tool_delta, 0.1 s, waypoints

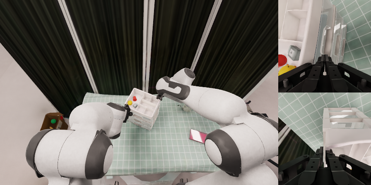R 134 825 610, -38 90 20, -46 1 -89, 5. L -62 908 520, 53 77 36, -24 54 -81, 2. Camera 1073, 0 79 62, 100 0 0

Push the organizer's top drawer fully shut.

R504501501500502501495 L493500503500498500499
